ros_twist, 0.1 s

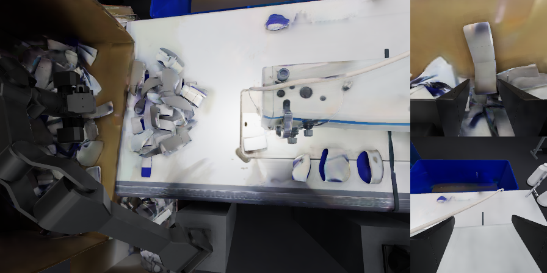R 357 -230 311, 78 1 -63, 0 -100 -2, 86. L 349 578 57, 13 13 -98, -98 -9 -15, 41. Camera 188 111 588, 16 19 -97, 3 -98 -18

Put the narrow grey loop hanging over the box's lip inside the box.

right_twist: {linear: {x: 0.000, y: 0.000, z: 0.000}, angular: {x: 0.00, y: 0.00, z: 0.00}}
right_gripper: {position: 0.086}
left_twist: {linear: {x: 0.000, y: 0.000, z: 0.000}, angular: {x: 0.00, y: 0.00, z: 0.00}}
left_gripper: {position: 0.042}
